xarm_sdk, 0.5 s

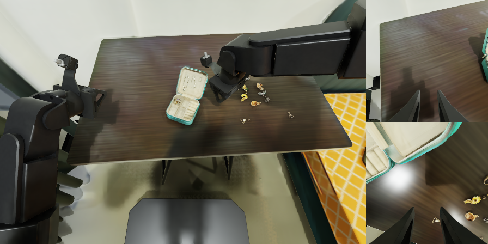R 558 -103 69, 3 -3 -100, 67 -74 4, 35. L 518 266 126, 79 -21 -57, -26 -97 0, 24. Base. Camera 218 26 486, 50 0 -86, 1 -100 0
right.set_servo_cartesian([558.1, -103.0, 69.3, 177.5, -0.5, 42.1])
right.set_gripper_position(301)
left.set_servo_cartesian([517.9, 266.2, 125.9, -179.9, -55.3, -15.1])
left.set_gripper_position(203)
base.move(0.0, 0.0, 0.0)

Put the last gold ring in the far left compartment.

right.set_servo_cartesian([604.4, -139.3, 62.8, 178.9, -0.4, 34.7])
right.set_gripper_position(312)
left.set_servo_cartesian([518.0, 266.1, 125.9, -180.1, -55.3, -15.0])
left.set_gripper_position(206)
